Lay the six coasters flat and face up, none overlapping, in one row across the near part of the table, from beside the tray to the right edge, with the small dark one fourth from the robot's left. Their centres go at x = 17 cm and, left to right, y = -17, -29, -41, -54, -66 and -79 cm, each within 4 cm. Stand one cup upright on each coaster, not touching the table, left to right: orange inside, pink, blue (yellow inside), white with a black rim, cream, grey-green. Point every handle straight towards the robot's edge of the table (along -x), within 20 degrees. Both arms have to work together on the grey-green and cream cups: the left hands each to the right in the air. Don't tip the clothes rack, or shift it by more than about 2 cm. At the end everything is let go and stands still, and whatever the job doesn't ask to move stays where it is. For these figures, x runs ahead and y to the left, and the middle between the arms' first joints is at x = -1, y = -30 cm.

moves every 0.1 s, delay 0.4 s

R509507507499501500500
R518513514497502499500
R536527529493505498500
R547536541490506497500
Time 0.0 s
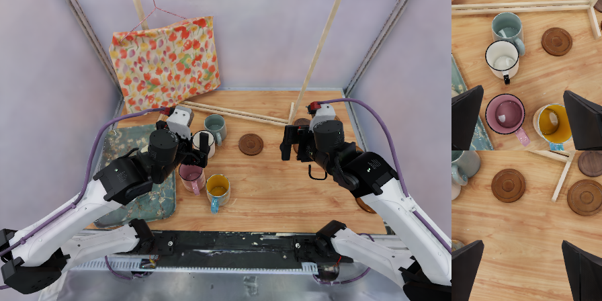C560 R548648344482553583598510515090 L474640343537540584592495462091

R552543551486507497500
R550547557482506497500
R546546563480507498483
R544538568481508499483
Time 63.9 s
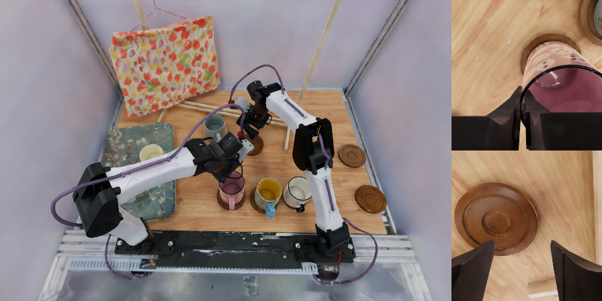C560 R524704392472595515550501586065 L498684335533589531563503423005

R500502499
R500502499
R501502499
R500502499
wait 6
R500510500 L500505500499501501496
R499521500 L500508500
R499527501 L500512500
R497526504 L501515499500502500496
R496519508504500501500 L500516499
R495513509505500502500 L500515499
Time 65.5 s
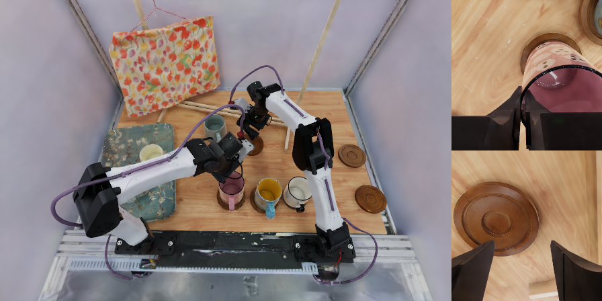C560 R525706391472595514551502586065 L498685335532590531563503423005

R495505510505500502500 L500510500
R495503509505500502500 L501507500
R495503509504500502500 L500506499500502501524
R495503509504500502500 L499506499500502501524
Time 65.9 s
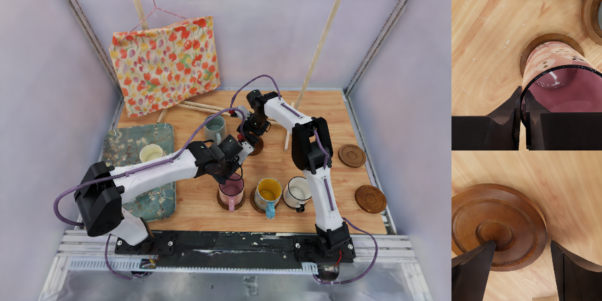C560 R525714389474596511551504586065 L498688335532590530563503423005

R495503509504500502500 L498502498499502502521
R495503509504500502500 L495500497498502503500
R495503509504500502500 L494487496498502504500
R495503509504500502500 L495475495498502504500
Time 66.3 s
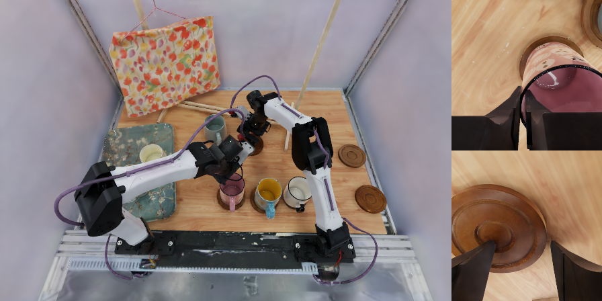C560 R525715389474596512551503586065 L499688335534589531564503423016

R495503509504500502500 L492450496498501503500
R495503509504500502500 L486435495498501503500
R495503509504500502500 L459435492498499504500
R495503509504500501500 L433441490498497504500
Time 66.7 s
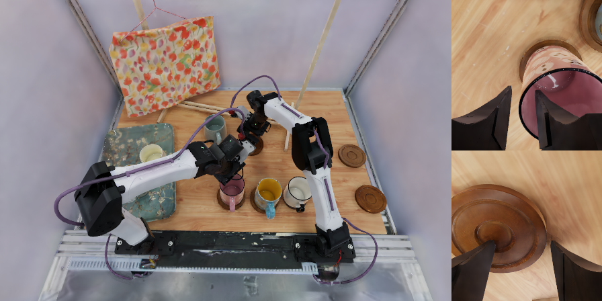C560 R525715389474596512551503586065 L499687336534588532564503423028

R495503509504500502500 L405464488497495505500
R495503509504500502500 L394478488498495504500
R495503509504500502500 L394498487499496503500
R495503509504500502500 L397514484497497503500
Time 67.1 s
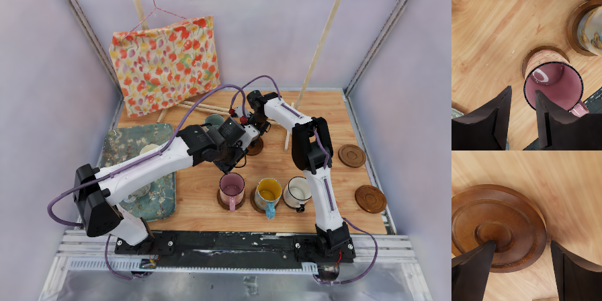C560 R525715389474596512551503586065 L502669338538586534564503423028

R495503509504500502500 L405521485497499502500
R495503509504500501500 L411520487498500501500
R495503509504500502500 L418519487498503499506
R495503509504500502500 L424518487498505498506
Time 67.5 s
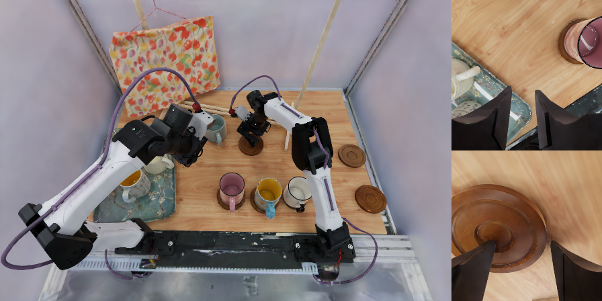C560 R525715389474596512551503586065 L473656339535583543573504432028

R495503509504500502500 L428519487499508497507
R495503509504500502500 L430520488499510496500
R495502509504500502460 L435524489499512494500
R495502509504500502460 L440525492501513494500
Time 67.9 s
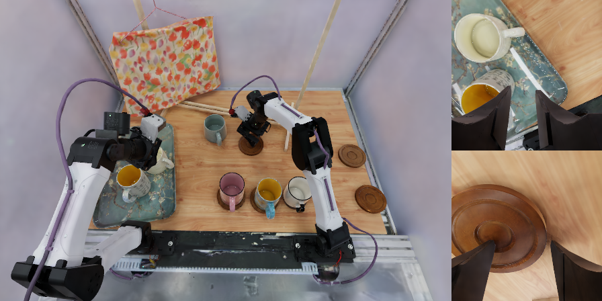C560 R525715389474596512551503586065 L435660339526582550584506447031

R496502510505500501460 L464527497503514494500
R498502506503500500462 L485527500505513495500
R498502506503500500462 L505514501506512497500
R498502506503499500462 L512510500504509495500
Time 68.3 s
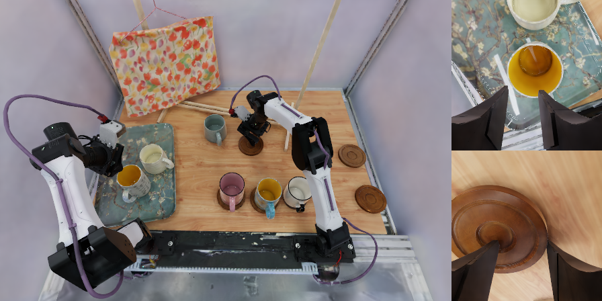C560 R525714390473595512551504586047 L406666337523583551588504453035

R497502506 L511504500503506495500
R497502505 L512503499502504494500
R497502505 L512503497501503493500
R497502505 L513503496500503493500
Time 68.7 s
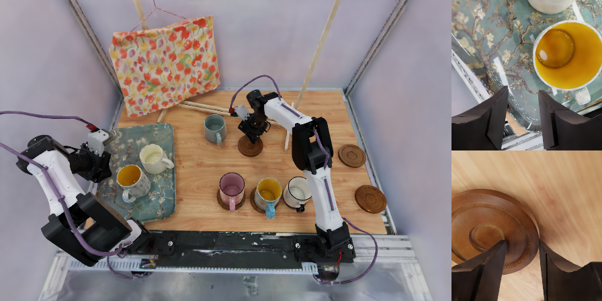C560 R525714390473595513551503586039 L397673336527583549585504447035

R497502505 L512503496500502494500
R497502505 L510503496499501495500
R497502505 L507502496499501496500
R497502505 L503500497
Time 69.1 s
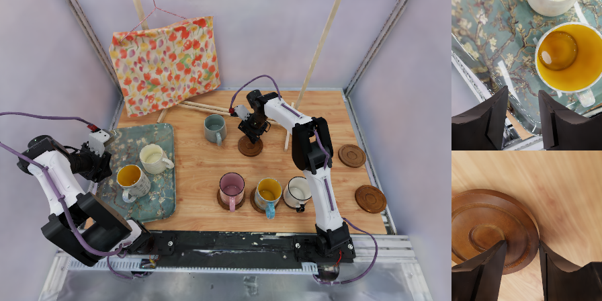C560 R525714390473595513551503586038 L397673337527582551583506445035

R497502505
R497502505
R497502505
R497502505
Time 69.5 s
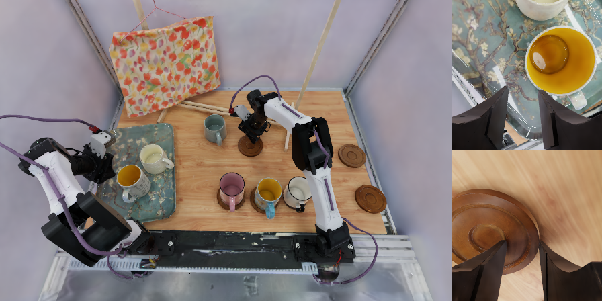C560 R525714390473595513551503586038 L400674336533580550582502443035

R497502505
R497502505 L498500501
R497502505
R497502505 L498499501
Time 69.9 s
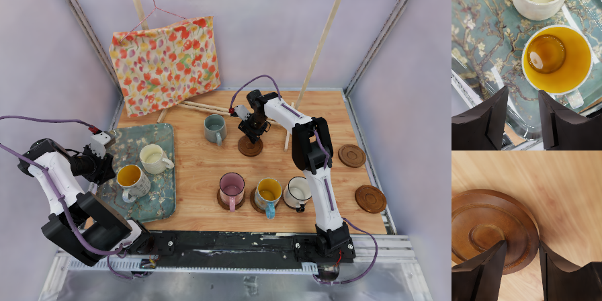C560 R525714390473595513551503586038 L400674336534580550582501443035

R497502505 L499499501
R497502505 L499499501
R497502505 L499499501
R498502505 L499499501
R497502505 L499499501
R497502505
R498502505 L499499501
R498490505
R497478505
R497455505
R497432504
R491416495
R487414483
R475433461495499499490
R464453443492500498490
R455477430490501497490
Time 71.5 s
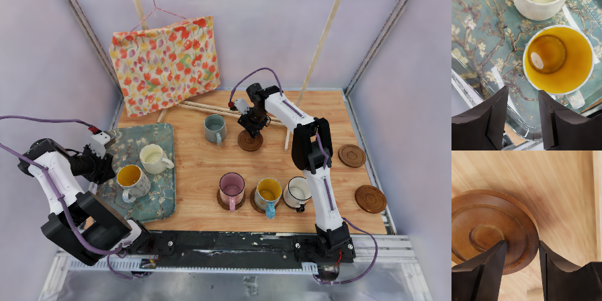C560 R524704394472594518552499586038 L400674336534580550582502443035

R450482429493501497490
R448479435498503500490
R447470443503504503490
R446467450505505505490
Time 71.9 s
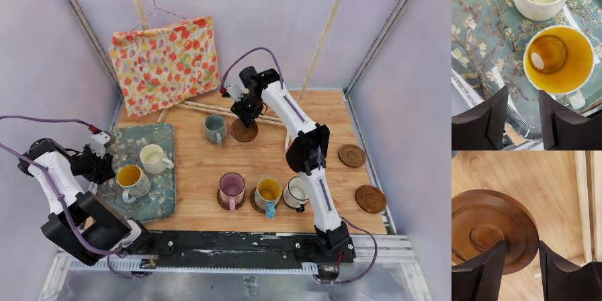C560 R514686389471594519549498587038 L400674336533580550582502443035

R444469453506506505490
R445473451505506505490
R445474450504506505490
R449479446503506505490
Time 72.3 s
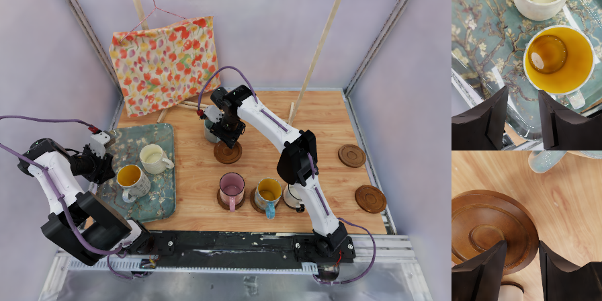C560 R499689369477597509547503588038 L400674336533580550582502443035

R455486443502506503490
R475512450500506501490
R488531461500505501490
R503549478501505501490
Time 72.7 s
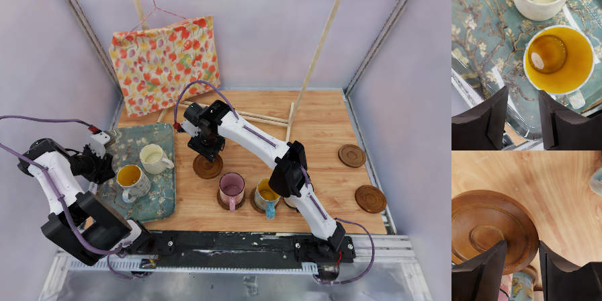C560 R479685350474596513546501589038 L400674336533580550582502443035

R501542494505506507490
R490523507508505513490
R482510511509503515490
R478492514508502515490
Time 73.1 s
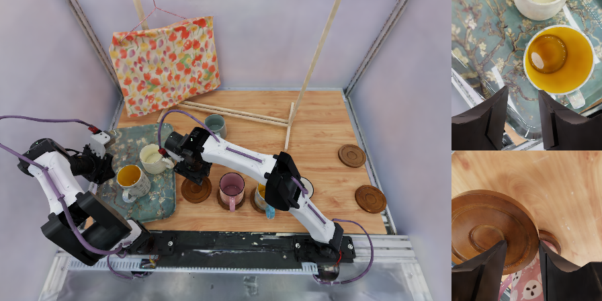C560 R473697331481598509546501589038 L400674336533580550582502443035

R480487512507502512490
R485486509505502509490
R490486506503501506490
R494485505502501504490
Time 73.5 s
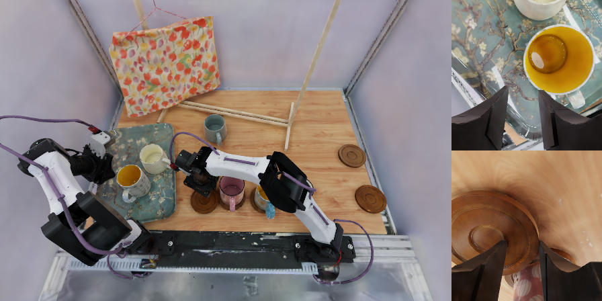C560 R477712328483598510549500587038 L400674336533580550582502443035

R496485504502501504490
R496485503502501503490
R496485503502501503490
R497486502502501503490
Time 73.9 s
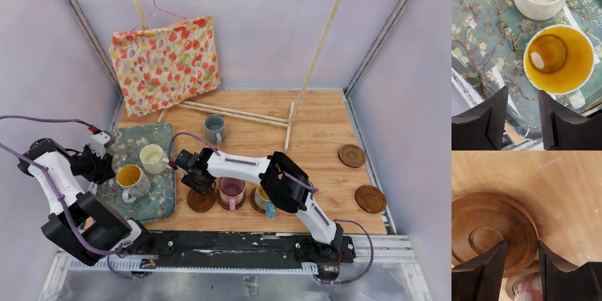C560 R473713331476596514550500587037 L400674336533580550582502443035

R497487502501501503490
R497490502
R499496501
hold
R500503499
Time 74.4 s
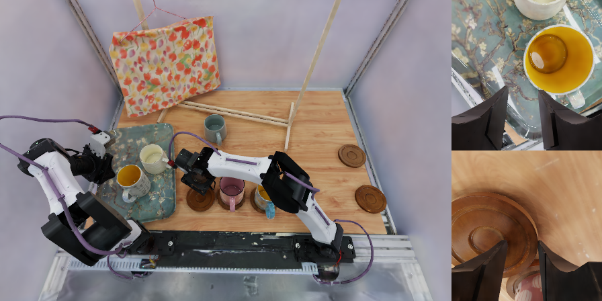C560 R473711331474595515550500586037 L400674336533580550582502443035

R500502499
R500502499
R501503499
R501503499
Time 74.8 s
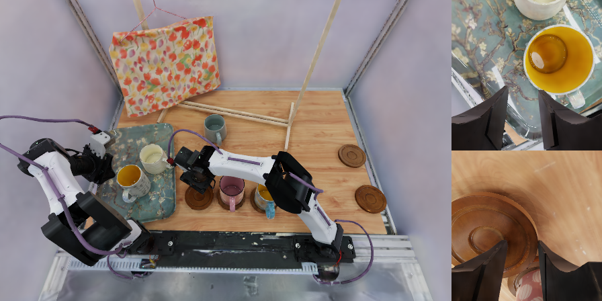C560 R472709331472595516551500586037 L400674336533580550582502443035

R502504498
R502504499
R501504499
R501503499
R501503499
R501503500
R501503500
R500508500 L503502506497499502500
R499514501 L507504512495499503500
R499519501 L511513520489499507500
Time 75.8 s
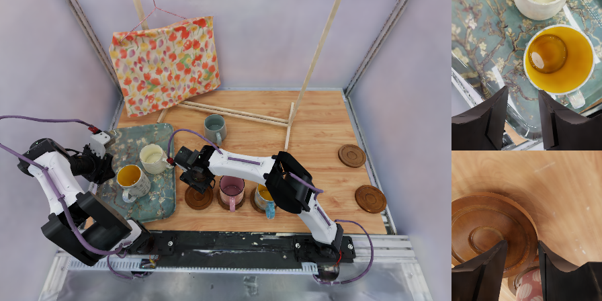C560 R472708331472595516551500586037 L400674336533580550582502443036

R498525502 L511521524486497510500
R499524501 L504528518488496509500
R500523501 L495533511492493506500
R501517501 L490533502495493504500
R500513501 L491532499496495502500
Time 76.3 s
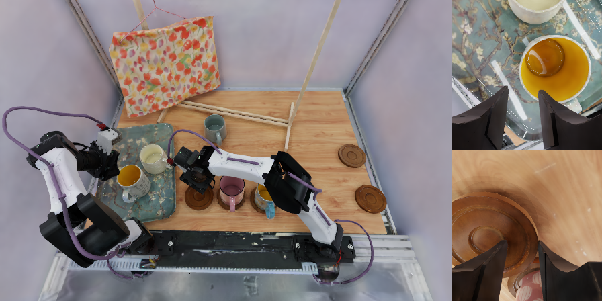C560 R471710331473595516551500586037 L404675339532584545580501440036

R500510501500499500517 L494527500498497501500
R501509500500500499517 L495523501
R502506500500499499516 L497518500
R502502500 L497514499
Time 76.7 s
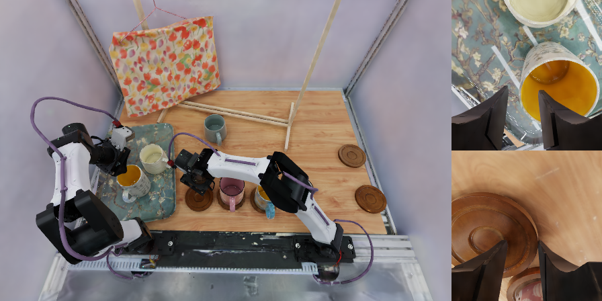C560 R471713332473595516551500586037 L406682343526589539581502441036

R502490500 L497512498
R502477500 L498512497497499499500
R502452503500502499500 L499512496497499499500
R503432507500505499500 L499512496496499499500
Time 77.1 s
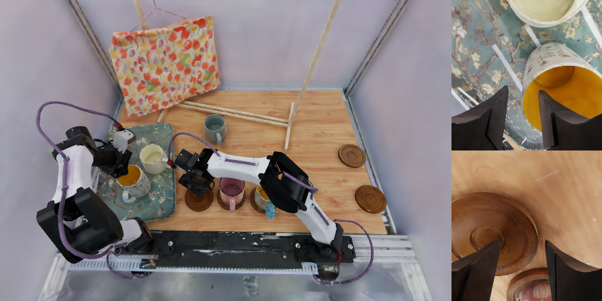C560 R471713332472595516551500586052 L405686344524589540582504442036

R517420517500509499500 L499511496497499499500
R534419525499513497500 L498507497
R562441536497517494500 L499503499
R579457543496519493500
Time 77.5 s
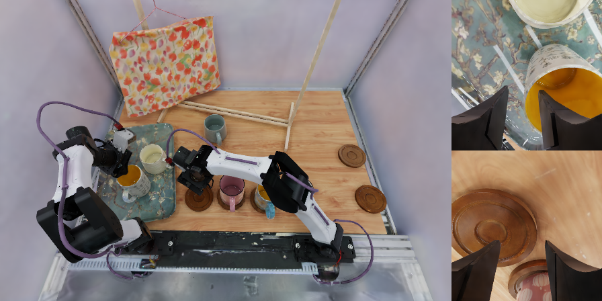C560 R470707332472595516551500586052 L405686344524589539582503442036

R589479544496521494500
R589492542497521495500
R589502533497521496500
R585505528498521498500
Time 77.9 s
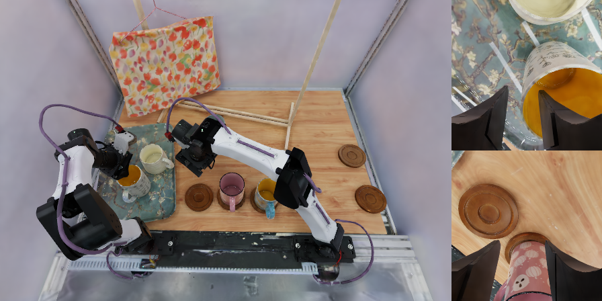C560 R475685342472594519561501579052 L404689343524589538582502443036

R584506518500522499500
R584505512502523501500
R584504500502524501500
R583504493503525501500
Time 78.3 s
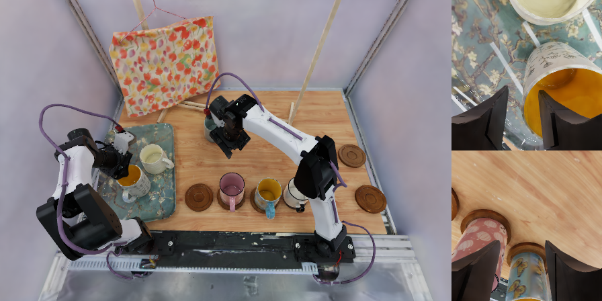C560 R504683356484597519579501561052 L404689343524589538582502443036

R582505485503525501506
R581508478502525501506
R581509475502525500507
R581510473501524500500
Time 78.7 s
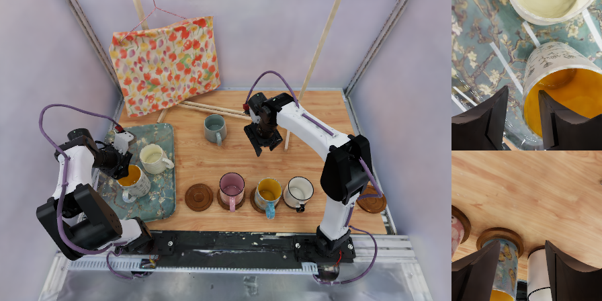C560 R529686359491598519591500543052 L404689343524589538582502443036

R580511472501523500500 L500499500500500500465
R581512471500521500500 L500499500500500500465
R581513469500518500500 L500499500500500500476
R580513469499515500500
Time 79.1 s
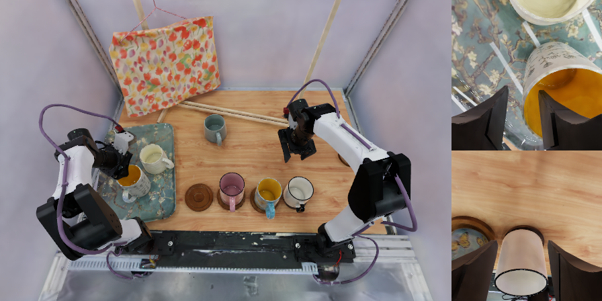C560 R557688352496598520599500515058 L404689343524589538582502443036

R579515468499511500505
R578516469500508500505
R574521470500505501500
R571525472500502501500
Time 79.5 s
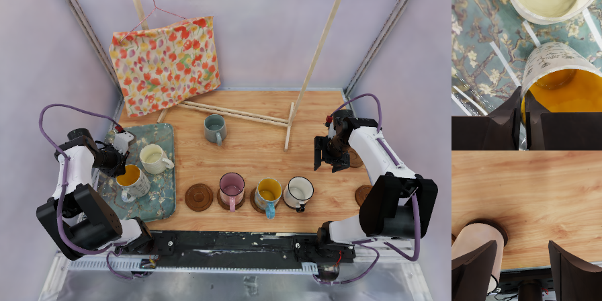C560 R588691342504598519598500481060 L404689343524589538582502443005

R549534482
R529538491500495501500
R510528500501493501500
R501519503502493501500
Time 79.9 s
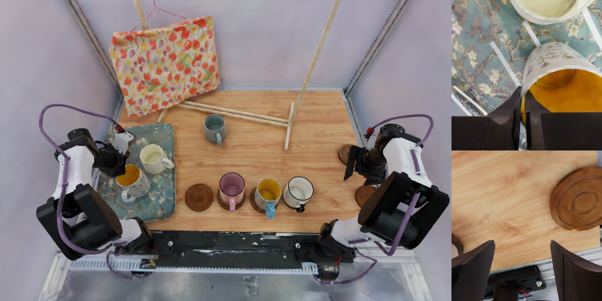C560 R614694332508598518593499462064 L404689343524589538582502443005

R500510503502495501500
R498508502501496501500
R497508499500497501500
R496508499500497502500
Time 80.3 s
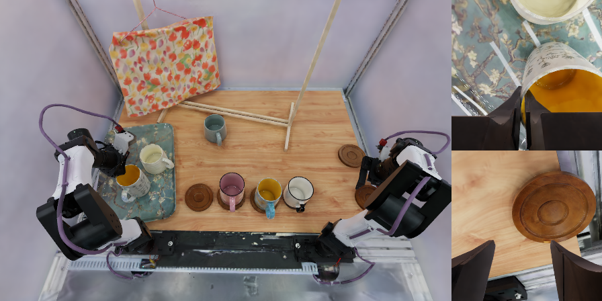C560 R624702327507598516592499462064 L404689343524589538582502443005

R496507498
R497505499
R499502500
hold
